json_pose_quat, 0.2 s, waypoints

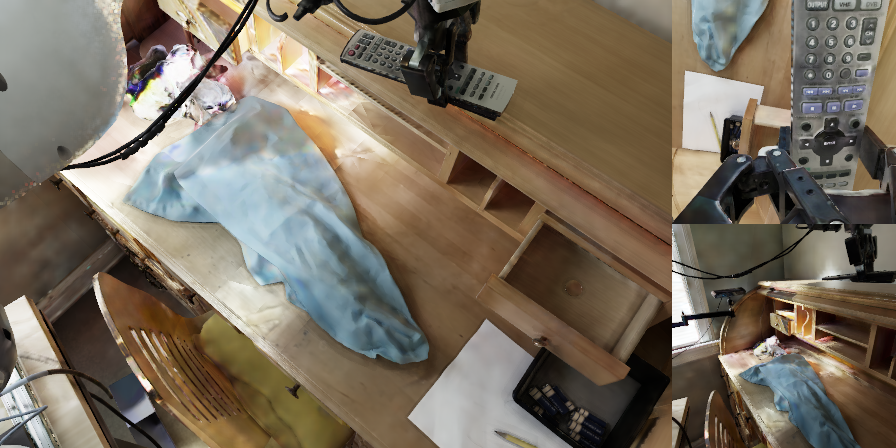R 717 -24 468, 14 -18 -97, 90 43 5, 48. Camera 379 -276 972, 25 34 -91, 80 -60 0
{"arm": {"position": [0.717, -0.024, 0.468], "rotation": [0.108, 0.534, 0.837, -0.039], "gripper": 0.048}}

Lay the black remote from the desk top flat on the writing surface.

{"arm": {"position": [0.714, -0.026, 0.482], "rotation": [0.125, 0.531, 0.838, -0.027], "gripper": 0.008}}
